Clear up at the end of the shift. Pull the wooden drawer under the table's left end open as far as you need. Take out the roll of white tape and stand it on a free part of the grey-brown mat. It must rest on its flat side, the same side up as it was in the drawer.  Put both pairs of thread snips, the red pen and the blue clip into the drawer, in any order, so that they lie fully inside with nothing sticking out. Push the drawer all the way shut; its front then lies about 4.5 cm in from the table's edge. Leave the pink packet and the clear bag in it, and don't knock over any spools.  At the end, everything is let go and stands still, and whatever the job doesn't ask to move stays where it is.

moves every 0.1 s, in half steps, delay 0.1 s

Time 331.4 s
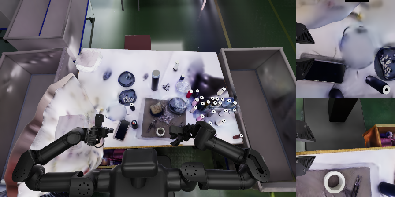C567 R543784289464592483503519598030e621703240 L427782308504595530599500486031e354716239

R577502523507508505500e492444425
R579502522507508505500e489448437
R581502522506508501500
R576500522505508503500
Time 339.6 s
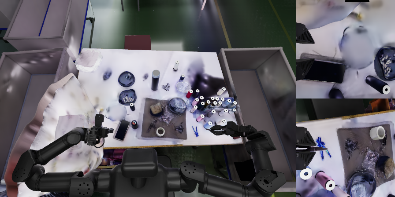C567 R608784308444582515525500597012e619697224 L427782308504595530599500486031e354716239

R430500479498494501490
R428500480
R428500480500496500490
R429500477
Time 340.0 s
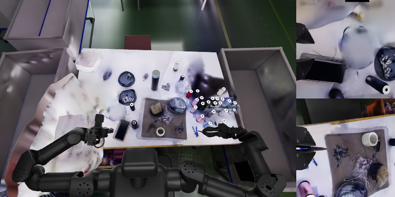C567 R594784305444582513522500597012e618693220 L427782308504595530599500486031e354716239

R428500480500496500490
R428500480498494501490
R428500480e492476496
R430500479500496500490e492476496
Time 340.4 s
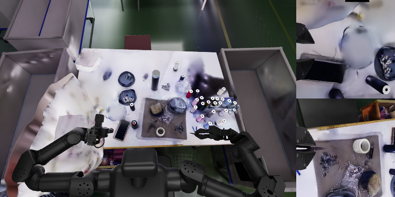C567 R580784301443581512520500598012e616689217 L427782308504595530599500486031e354716239

R430502476
R430500479498496501490
R428500480498494501490
R428500480
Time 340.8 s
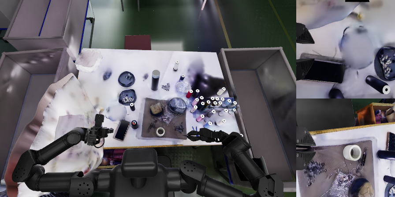C567 R566784298443581510518500598012e615686216 L427782308504595530599500486031e354716239

R427500479500496500490
R427498479500494500490
R427498479
R427500481500496503490
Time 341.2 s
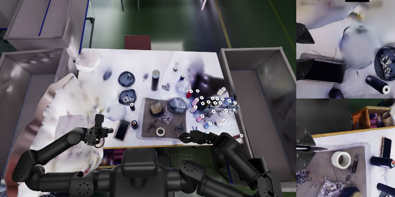C567 R552784294443582509516499599012e615685217 L427782308504595530599500486031e354716239

R425500480500494503490
R425500480498494501490e507500528
R424498478e508502532
R426500477498494501490
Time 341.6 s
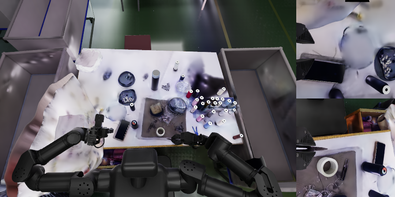C567 R538784291442581508514500599012e616687222 L427782308504595530599500486031e354716239

R426498477500494503490
R426498477500494503490
R426498477500494500490
R424498478500494500490
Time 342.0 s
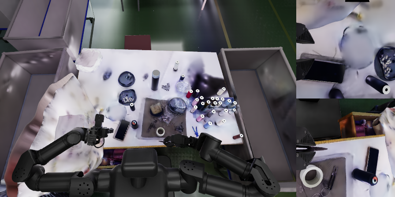C567 R524784287442581506512500599012e619693231 L427782308504595530599500486031e354716239

R423496479501492502490
R424496481502492503490
R424494481502492503490
R423494479500494503490
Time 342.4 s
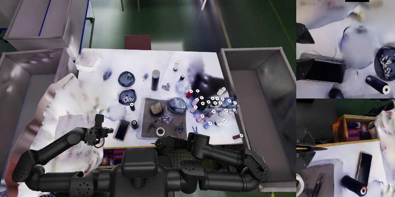C567 R510785283442581505509500600012e620707247 L427782308504595530599500486031e354716239

R421494481500494503490
R422494482501492502490
R425494483502492503490
R424494484502492503490e421594600
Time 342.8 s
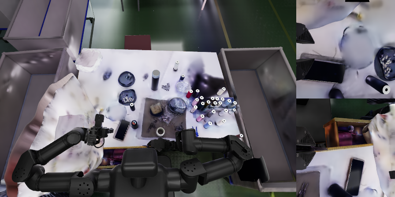C567 R495784280441581504506500600012e611725269 L427782308504595530599500486031e354716239

R427498479498494501490e409586595
R420500476498494504490
R426508477498494501490
R431516473497492500490
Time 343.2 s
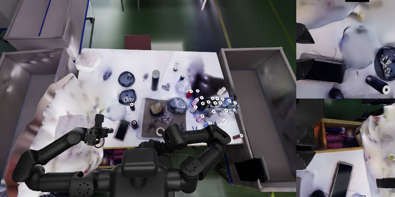C567 R480785276440580503504500600012e594739285 L427782308504595530599500486031e354716239

R433522476498494501490
R436528477500494500490
R436534477
R439538477
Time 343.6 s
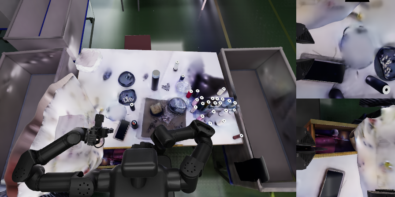C567 R467790273440580502501499600012e579747293 L427782308504595530599500486031e354716239

R443542476497496500490
R443544476497494500490
R443544476
R444544478
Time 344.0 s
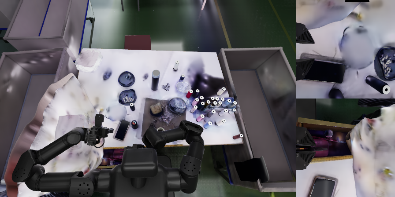C567 R455798270440580500499499600012e567755293 L427782308504595530599500486031e354716239

R444544478498496501490
R444544478
R446544476497496500490
R443544479497496502490
